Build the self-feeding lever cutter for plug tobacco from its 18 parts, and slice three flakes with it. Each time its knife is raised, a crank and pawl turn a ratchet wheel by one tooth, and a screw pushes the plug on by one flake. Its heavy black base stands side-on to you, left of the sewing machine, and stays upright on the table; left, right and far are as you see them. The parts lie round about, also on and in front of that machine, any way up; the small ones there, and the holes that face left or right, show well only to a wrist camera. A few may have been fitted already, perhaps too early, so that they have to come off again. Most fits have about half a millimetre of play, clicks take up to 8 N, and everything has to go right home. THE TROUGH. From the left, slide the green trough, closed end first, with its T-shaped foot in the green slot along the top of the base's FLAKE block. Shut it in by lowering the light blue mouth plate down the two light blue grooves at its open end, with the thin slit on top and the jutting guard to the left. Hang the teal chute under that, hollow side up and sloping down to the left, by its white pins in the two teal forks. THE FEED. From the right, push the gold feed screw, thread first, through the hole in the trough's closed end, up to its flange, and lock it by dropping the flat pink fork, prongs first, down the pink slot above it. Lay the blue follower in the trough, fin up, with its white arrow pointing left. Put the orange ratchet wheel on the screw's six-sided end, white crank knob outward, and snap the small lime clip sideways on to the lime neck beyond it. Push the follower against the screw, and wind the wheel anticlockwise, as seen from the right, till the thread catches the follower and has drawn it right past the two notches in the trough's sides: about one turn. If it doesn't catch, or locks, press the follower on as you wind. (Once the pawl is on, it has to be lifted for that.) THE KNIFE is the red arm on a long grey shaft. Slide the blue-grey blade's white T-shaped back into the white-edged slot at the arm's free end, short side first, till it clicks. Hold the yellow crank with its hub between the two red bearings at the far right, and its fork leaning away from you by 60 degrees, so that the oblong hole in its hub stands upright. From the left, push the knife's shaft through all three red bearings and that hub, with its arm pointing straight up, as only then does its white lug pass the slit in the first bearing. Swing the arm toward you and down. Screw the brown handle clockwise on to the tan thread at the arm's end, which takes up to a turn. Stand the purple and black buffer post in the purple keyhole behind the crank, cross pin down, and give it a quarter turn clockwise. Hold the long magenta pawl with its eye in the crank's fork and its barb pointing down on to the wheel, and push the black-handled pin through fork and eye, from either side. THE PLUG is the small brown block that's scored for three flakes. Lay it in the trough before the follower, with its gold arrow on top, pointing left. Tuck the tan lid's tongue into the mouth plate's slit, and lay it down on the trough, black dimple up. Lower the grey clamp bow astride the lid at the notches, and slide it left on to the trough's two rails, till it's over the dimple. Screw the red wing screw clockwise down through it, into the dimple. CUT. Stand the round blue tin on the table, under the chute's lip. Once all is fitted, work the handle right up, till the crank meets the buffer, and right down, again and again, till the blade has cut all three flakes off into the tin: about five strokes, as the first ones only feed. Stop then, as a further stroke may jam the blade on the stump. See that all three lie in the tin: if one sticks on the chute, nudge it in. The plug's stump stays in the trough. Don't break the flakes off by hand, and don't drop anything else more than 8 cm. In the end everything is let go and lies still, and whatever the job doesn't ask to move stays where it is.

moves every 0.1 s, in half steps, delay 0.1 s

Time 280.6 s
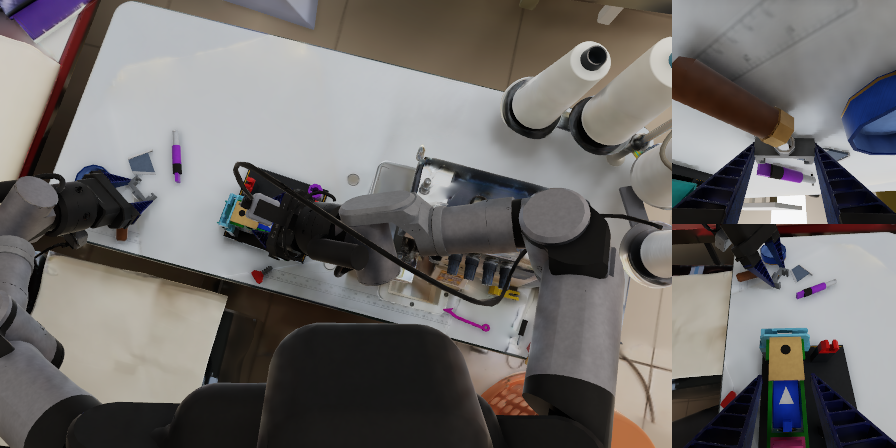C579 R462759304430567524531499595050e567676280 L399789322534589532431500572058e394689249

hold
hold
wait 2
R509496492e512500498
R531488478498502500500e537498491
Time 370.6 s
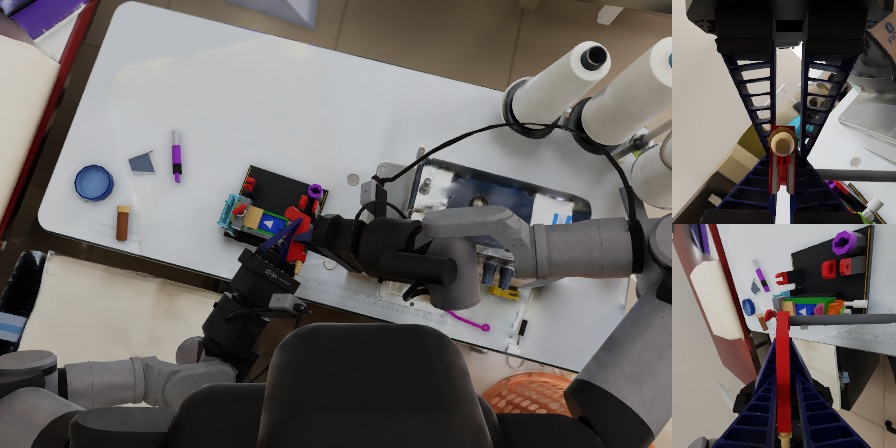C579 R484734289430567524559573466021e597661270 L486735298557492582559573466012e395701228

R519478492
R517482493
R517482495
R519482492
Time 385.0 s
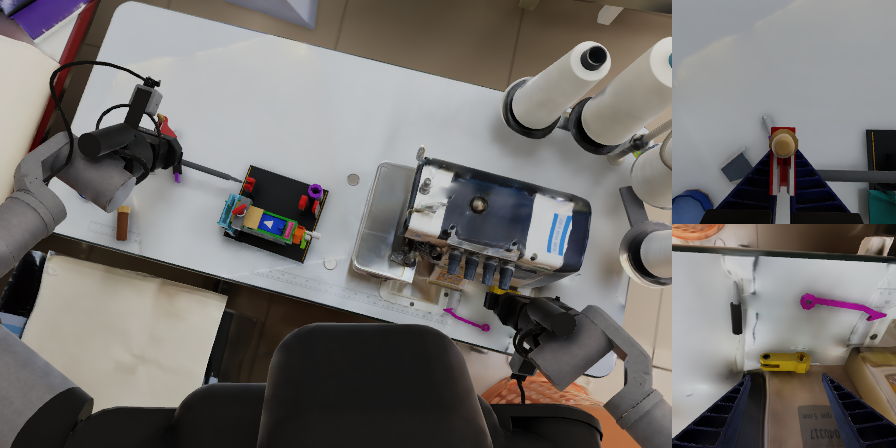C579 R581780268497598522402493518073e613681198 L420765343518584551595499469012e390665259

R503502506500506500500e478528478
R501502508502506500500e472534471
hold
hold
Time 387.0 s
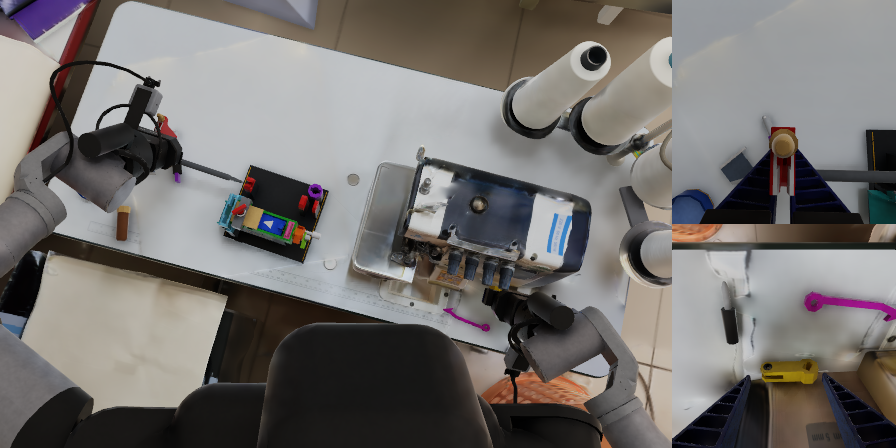C579 R581785270498597522403493521073e606691193 L420765343518584551595499469012e390665259

R498504502500502500500
R500504500
R498504502
R497504505
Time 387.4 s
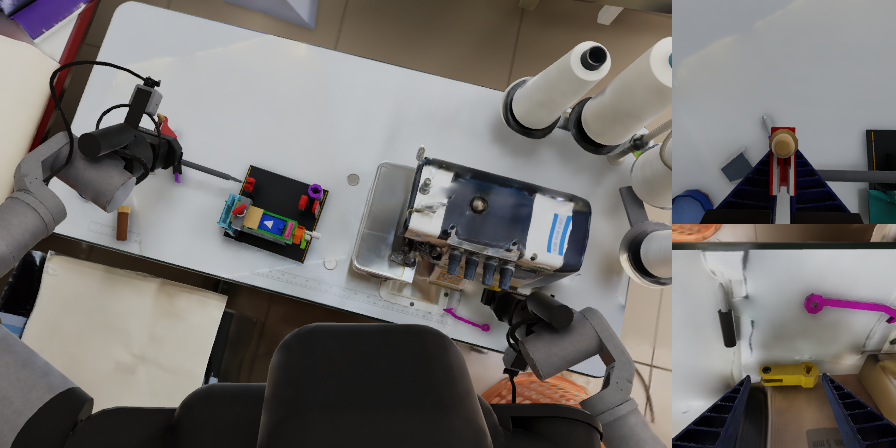C579 R582786270498598522403493522073e604692193 L420765343518584551595499469012e390665259

R497506505
R497506505
R497506505
R495506505
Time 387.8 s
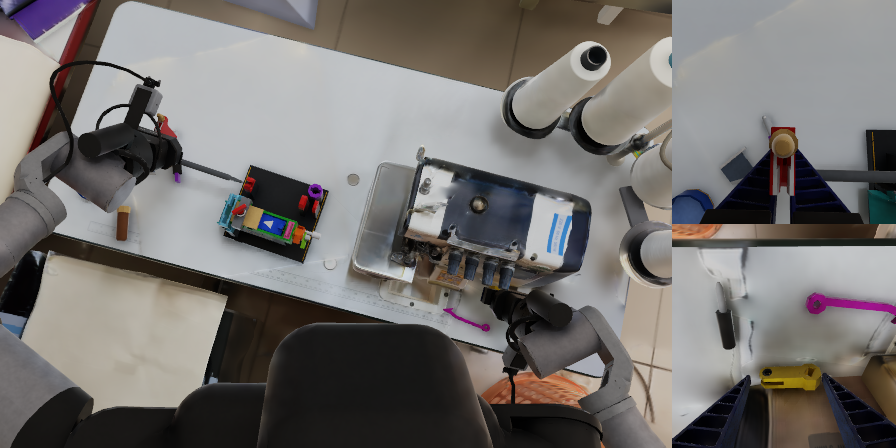C579 R582787271498598522403493523073e604693193 L420765343518584551595499469012e390665259

R496506503
R496502503
R496500503500500502460
R494500503502500502460
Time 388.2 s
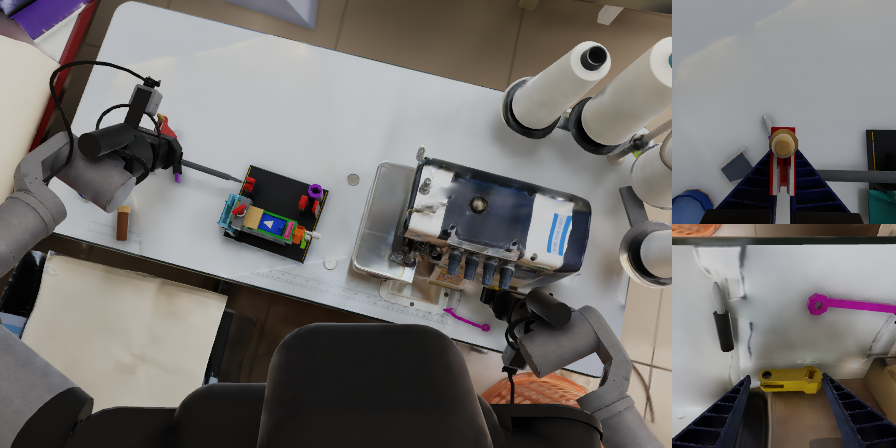C579 R582788270498598522403493523060e604694193 L420765343518584551595499469012e390665259

R496500503502500500460
R498500500500500500460
R498500500500500502460
R498500502500500500460
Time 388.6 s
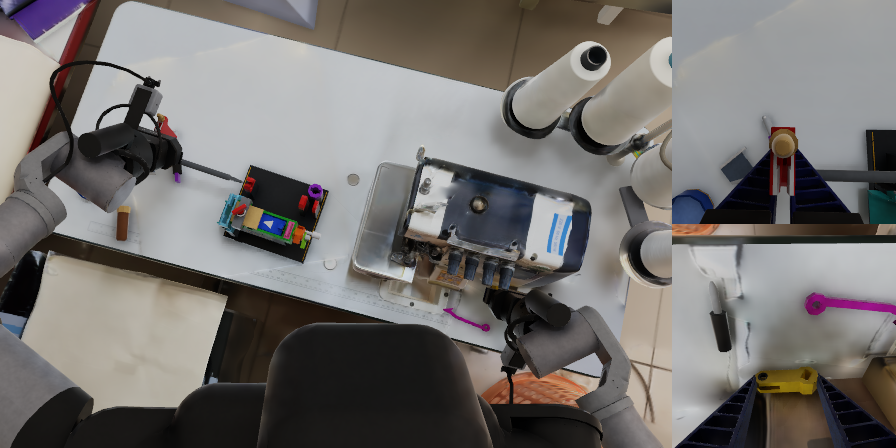C579 R581788271497597522403492523059e604694193 L420765343518584551595499469012e390665259

hold
hold
hold
hold
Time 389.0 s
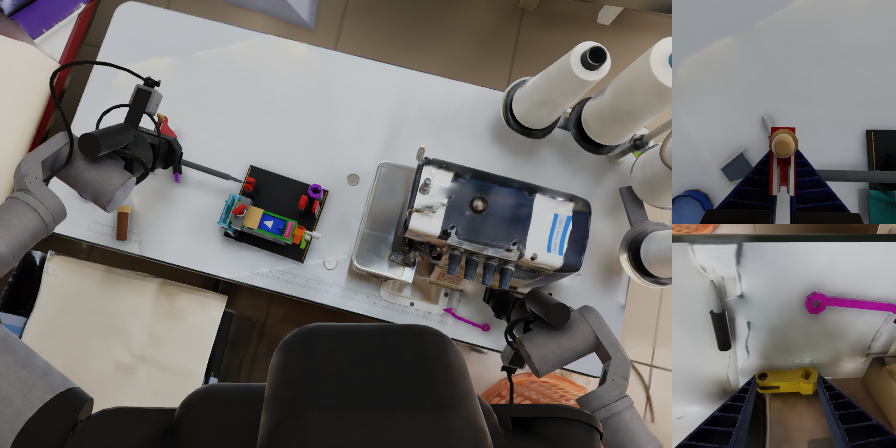C579 R582788271498597522403493523059e604693193 L420765343518584551595499469012e390665259

R495490495500498502490
R490480490
R494474487500496500490
R494474489
R490478488498496500490
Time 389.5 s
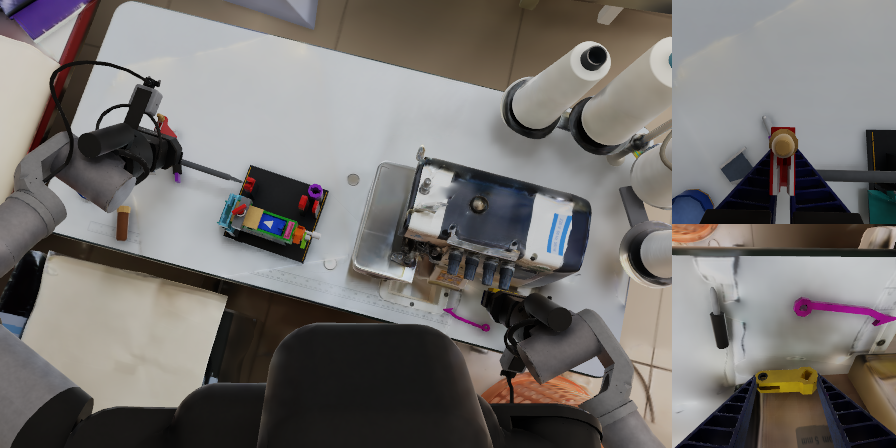C579 R579784269496597522403492521059e605691192 L420765343518584551595499469012e390665259

R485482484498494502490
R485484483498494502490
R483486485498494502490
R483484485496494501490
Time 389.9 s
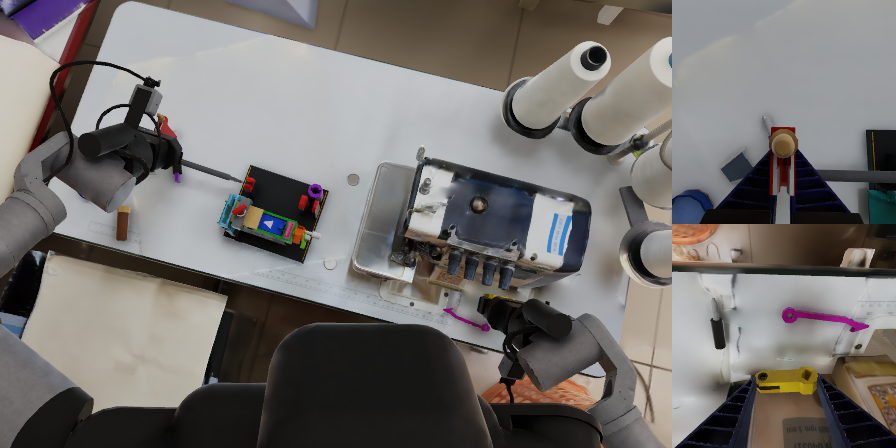C579 R575780266493598521402490517059e606689190 L420765343518584551595499469012e390665259

R483484483496494501490
R481484483498494502490
R487492486
R486490492496494501490
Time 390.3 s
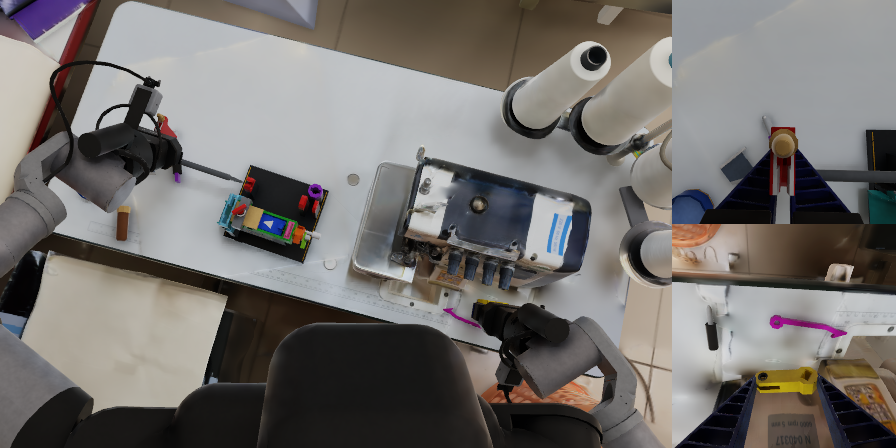C579 R572777263491598520402489514059e607688190 L420765343518584551595499469012e390665259

R480486493494494501490
R477482498496492501490
R477484496496494501490
R477484496496494501490
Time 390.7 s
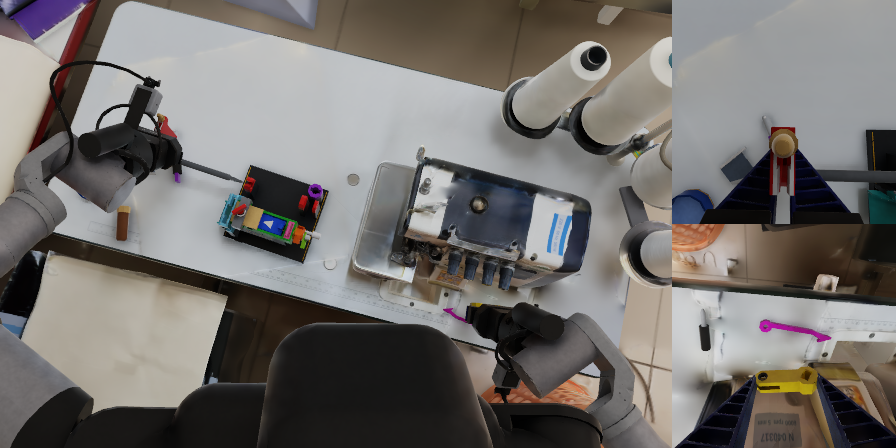C579 R568775262490598516401489510059e607688192 L420765343518584551595499469012e390665259

R475482497496492503490
R475482498496492503490
R482486499496494501490
R480486500496494501490
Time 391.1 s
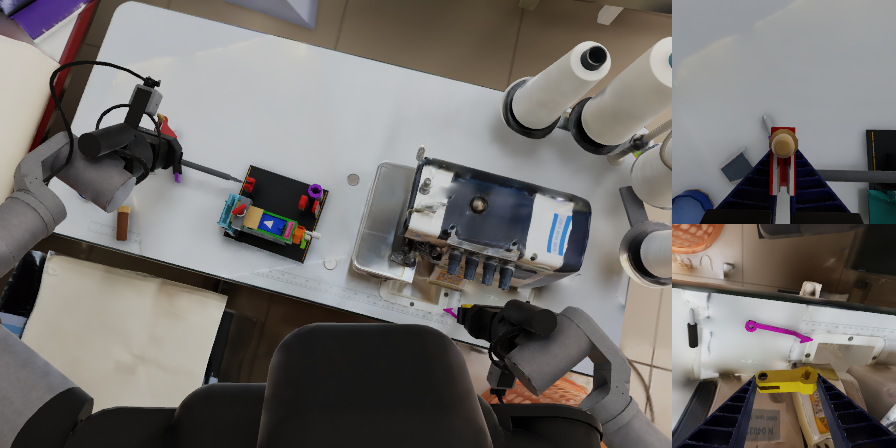C579 R563772262488598513401487506059e608689195 L420765343518584551595499469012e390665259

R477486498496494501490
R475484498498494500490e492516512
R475484498498494502490e492518512
R474484501496492503490
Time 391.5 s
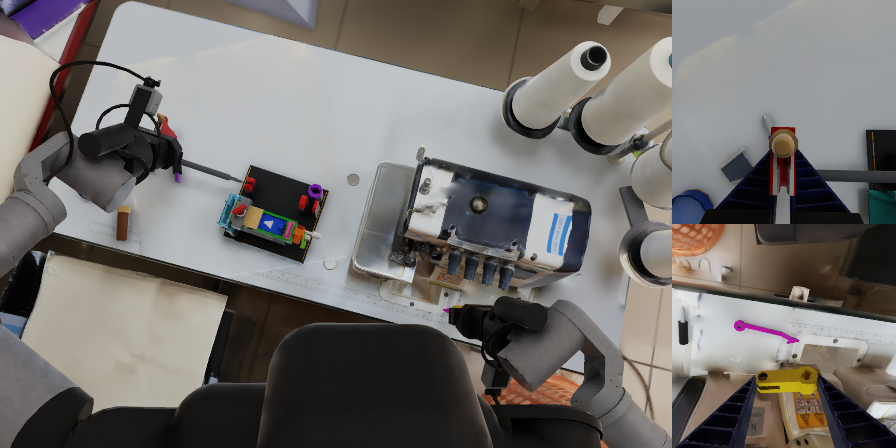C579 R558768261486599509401486502059e608691198 L420765343518584551595499469012e390665259

R474486501496492501490
R474484501496494503490
R478486500496494503490
R480488504498494500490
